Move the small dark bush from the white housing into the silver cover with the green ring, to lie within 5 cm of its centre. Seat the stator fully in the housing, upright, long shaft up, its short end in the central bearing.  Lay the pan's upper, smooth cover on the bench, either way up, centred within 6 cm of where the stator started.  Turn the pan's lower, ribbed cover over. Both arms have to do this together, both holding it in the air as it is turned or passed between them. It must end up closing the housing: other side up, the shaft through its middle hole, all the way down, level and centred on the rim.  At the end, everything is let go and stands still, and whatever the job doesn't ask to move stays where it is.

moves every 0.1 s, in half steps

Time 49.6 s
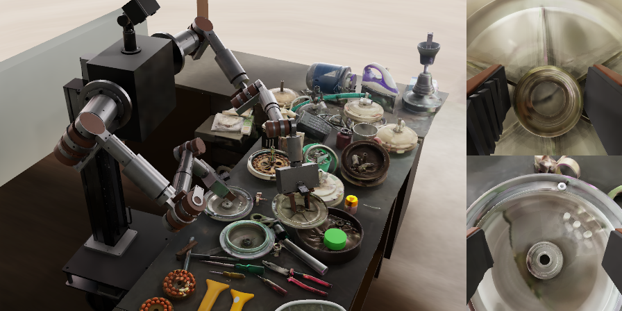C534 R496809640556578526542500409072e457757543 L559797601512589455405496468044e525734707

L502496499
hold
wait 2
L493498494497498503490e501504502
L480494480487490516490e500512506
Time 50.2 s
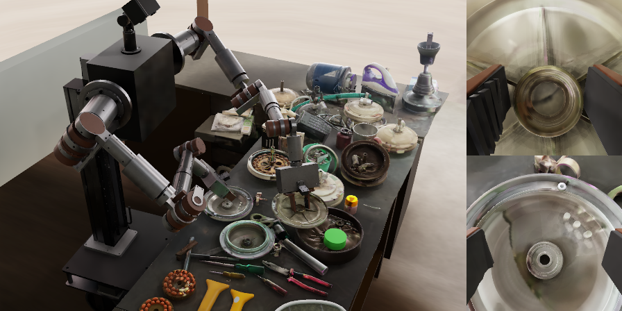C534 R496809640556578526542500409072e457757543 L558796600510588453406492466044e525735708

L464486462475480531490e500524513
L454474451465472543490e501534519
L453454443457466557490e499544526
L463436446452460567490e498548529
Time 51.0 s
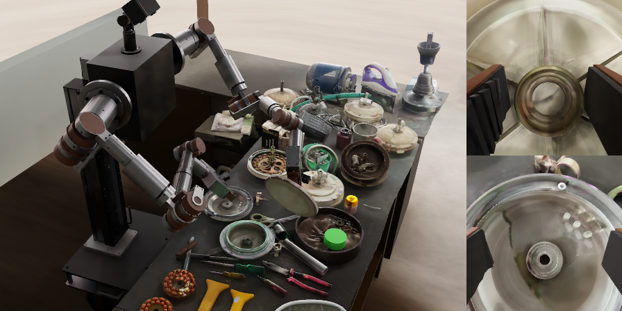C534 R496809640556578526542500409072e457757543 L548768581489537408483408466044e523752718

L559398521455466574490e489546534
L563412532461472566490e488540530
L560430535467476555490e488532526
L549450533475484541490e492524520
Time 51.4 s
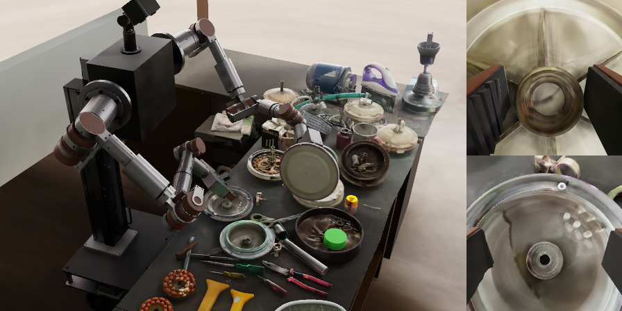C534 R496809640556578526542500409072e457757543 L562746587503501400540409500044e521761725

L529474521485492523490e495512510
L512492508496496508490e497504503
hold
hold
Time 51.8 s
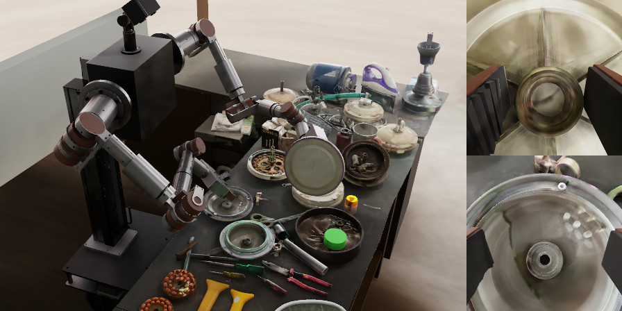C534 R496809640556578526542500409072e457757543 L565744590506498400546411505044e520762727

hold
hold
R512490493497502497500e506494504
R543464473491510488500e520476508
R581428448485518478500e536454510
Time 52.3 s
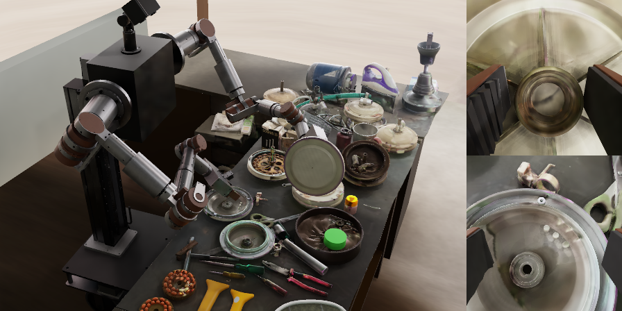C534 R503804635562576519536493407072e460753544 L565744590506498400546411505044e520762727

R606388428479526467500e548434514
R615350414476534460500e554416518
R609318408479538456500e555402520
R590298409484542452500e548394520
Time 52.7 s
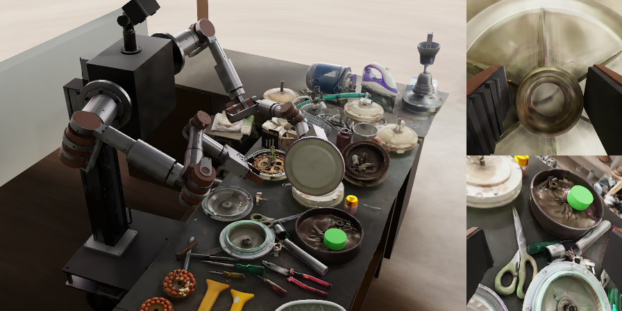C534 R526770615583554487503471404072e470735548 L565744590506498400546412505044e520762727

R561294413488544451500e541394523
R534306425494540455500e532400522
R512332440499534462500e522412518
R498372456500526470500e514432514
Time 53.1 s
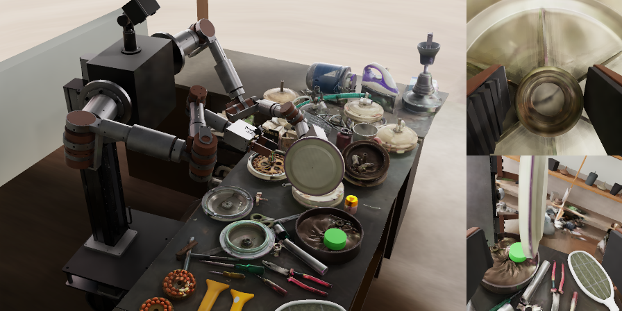C534 R532732598587526459466472410072e476716552 L565744590506498400546412505044e520762727

R498426477500514483500e507458508
R500472494500504494500e503484501
R499494498
hold
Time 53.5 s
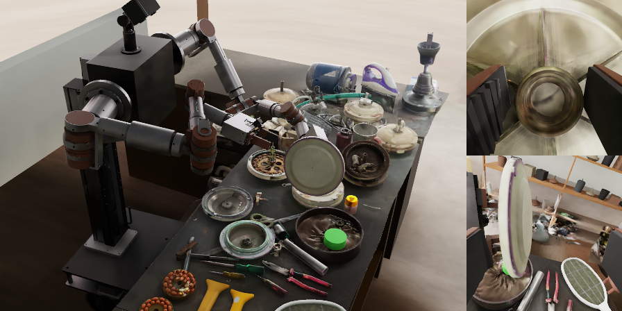C534 R531725597587522456461474412072e477712553 L565744590506498400546412505044e520762727

hold
hold
R506510504500504500486
R512518508499506498486
R510518509497504499500
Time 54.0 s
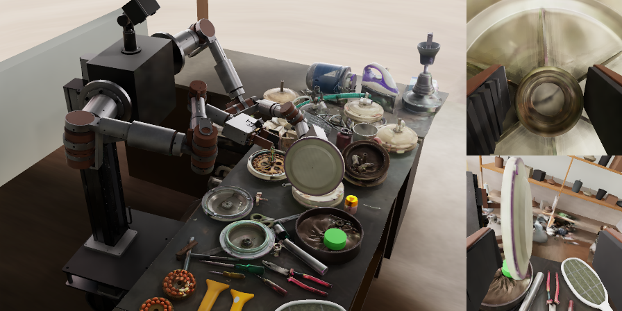C534 R533727598586520453459474413059e478713555 L565744590506498400546412505044e520762727

R510518509497506499500
R512522510499508498500
R510520509
R510518509498506501500
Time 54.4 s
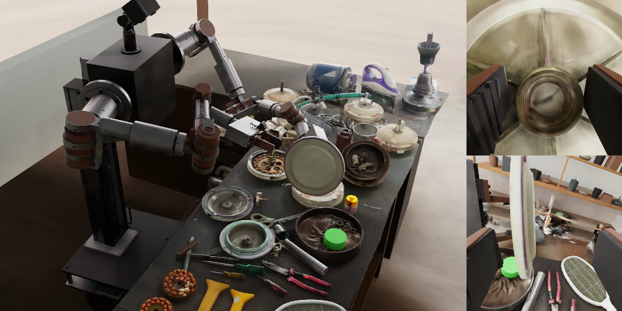C534 R535731600584519449454473415059e478716560 L565744590506498400546412505044e520762727

R512520508497508499500
R510518509499506498500
R513516506
R514514503498504501500
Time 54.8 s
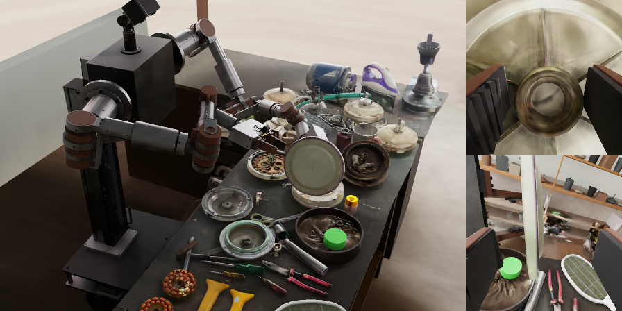C534 R538735601582518445451473417059e478718564 L565744590506498400546412505044e520762727

R513514501
R508510504500502500500
R508506499
R511506496
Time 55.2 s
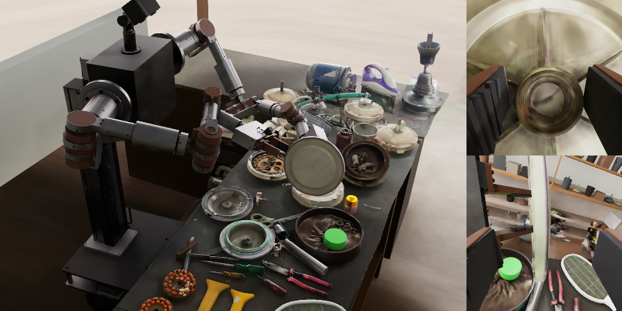C534 R540737601581518444450472418059e478719565 L565744590506498400546412505044e520762727

R511504494
R511504496499502498500
R506502498
R504502499
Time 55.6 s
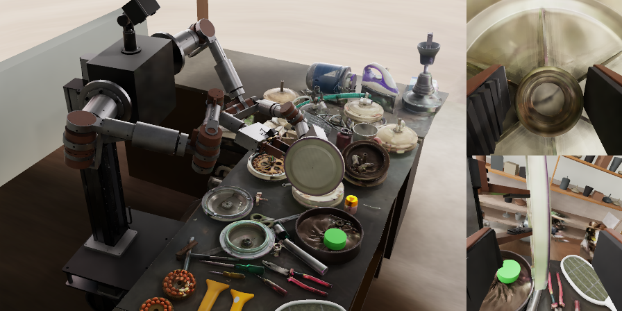C534 R542737600580517443448472419059e478720565 L565744590506498400546412505044e520762727

R507502497
R507502495
R507502495
R507502497
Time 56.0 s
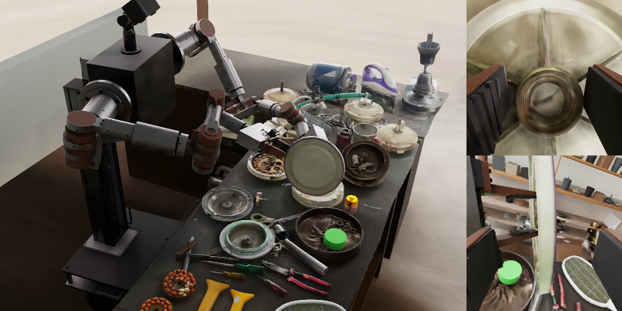C534 R543738600581517444449472419059e478720565 L565744590506498400546412505044e520762727

R505502496
R505502496
hold
R502500499
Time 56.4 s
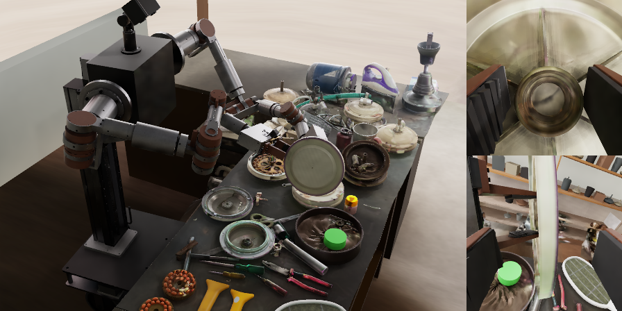C534 R544738599581517443449472419059e478720564 L565744590506498400546412505044e520762727

R504502499
R503502497
R503502497
R506500498
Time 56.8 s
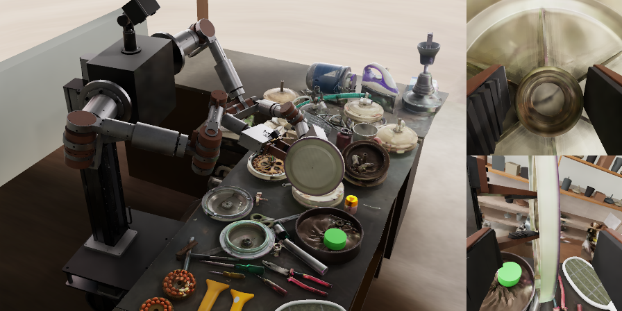C534 R545738599581517443449472419059e478720564 L565744590506498400546412505044e520762727

R504500499
R504502499
R505502496
R503502497
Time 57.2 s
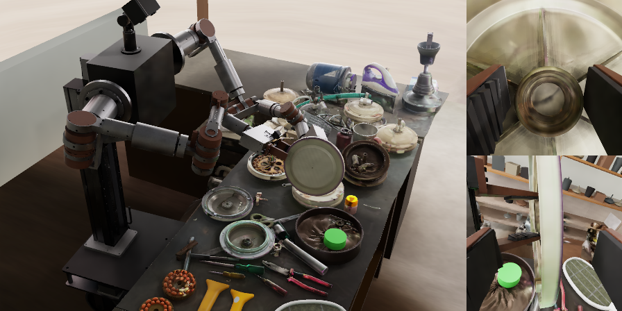C534 R546738599581517443449472419059e478720564 L565744590506498400546412505044e520762727

R504500499
hold
R502500499500500500460
R500500500500500500460
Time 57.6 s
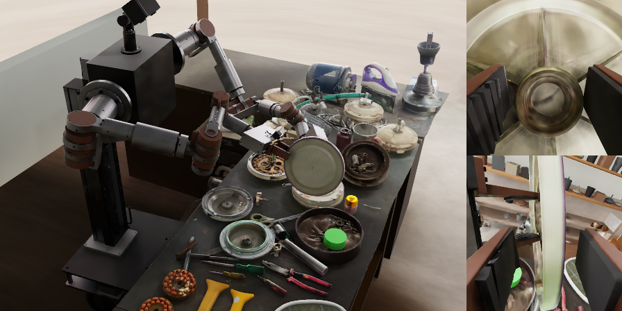C534 R547738598581517443449472419030e478720564 L565744590506498400546412505044e520762727

R499500498500500500463
R500500500500500500477
R500500500500500500489
R500500500500500500489
R500500500502500499489
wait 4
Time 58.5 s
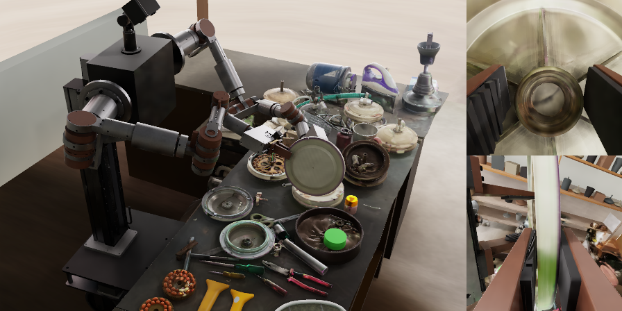C534 R547738598581517443449472419011e478720563 L566744590506498400546411505044e521762727

L500500500500500500529
L500500500500500500529
L500502500499500498513
hold
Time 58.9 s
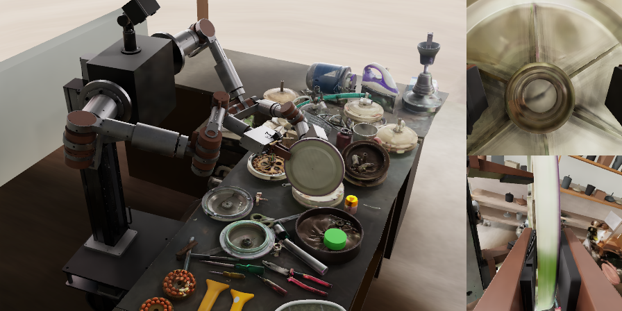C534 R546739598580518443448473419011e477721563 L566744590506497400546411505072e521762727

hold
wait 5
L502500506501502497500e506498504
L509500524505504492500e518496521
L516500549510508481500e533496541
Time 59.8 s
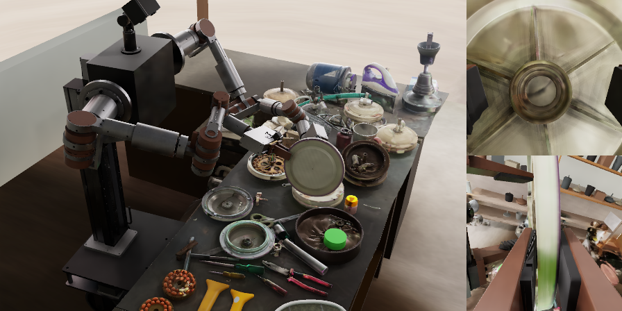C534 R546739598580518443449472419011e477721563 L566744593503500400541409501072e523762731

L521502573515512471500e547490562
L523504596518516463500e558484581
L520506616523520457500e564476596
L514508636527524453500e564466608
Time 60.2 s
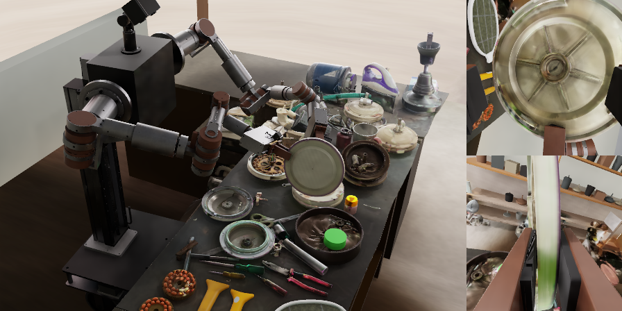C534 R546739598580518443449472419011e477721563 L569745616490517402512402482072e535758749

L507512655532528449500e559456619
L499514669535530451500e554446627
L491518681537534450500e545436631
L485522689539536451500e533430629
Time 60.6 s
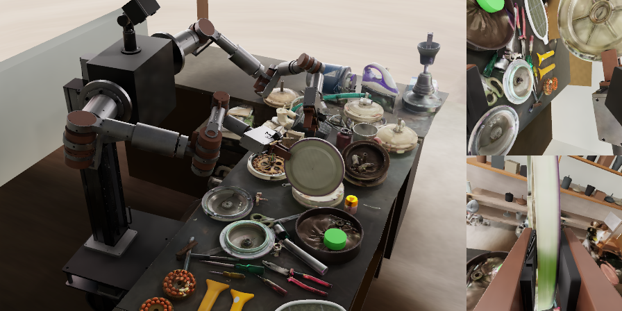C534 R546739598580518443449472419011e477721563 L567749654478549415467415460072e546746775

L480522691540534457500e520426623
L476518688540534464500e510426614
L477514677539532468500e503428599
L480508657535526474500e495434585
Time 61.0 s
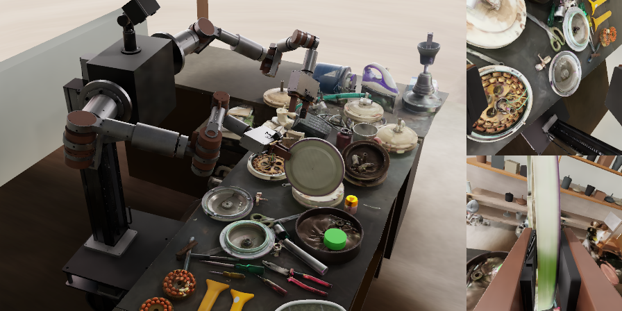C534 R546739598580518443449472419011e477721563 L562753690475574438438439451072e548732797

L481506631529522481500e492444569
L485502597523516487500e493458550
L491500557514508493500e495476527
L496500518503504497500e497492510
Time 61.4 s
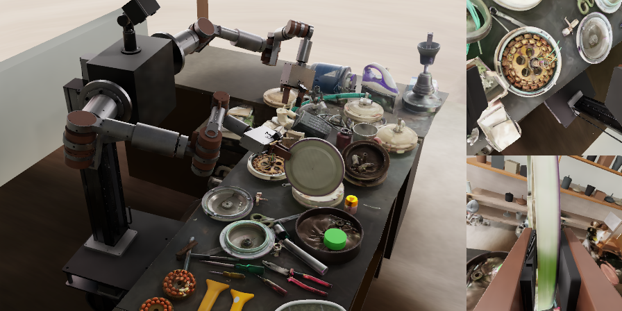C534 R546739598580518443449472419011e477721563 L558754711477586455426455451072e547723808

hold
hold
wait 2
R503506507496498501490e499504503
R510520526487490505490e497518510
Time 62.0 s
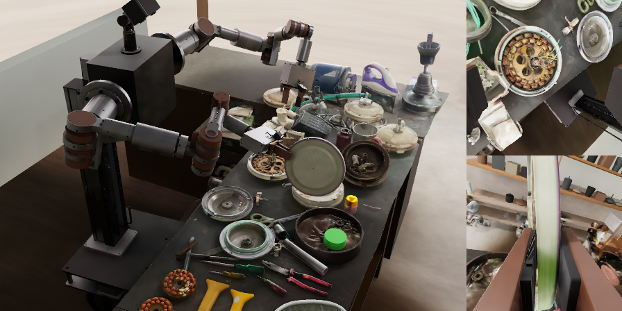C534 R547740599581517444450470418011e477722564 L558754712477586455425455451072e547723808

R517540551475478507490e494536517
R521558578463468510490e488552526
R516570605452462509490e484564536
R505582628445456508490e478570544
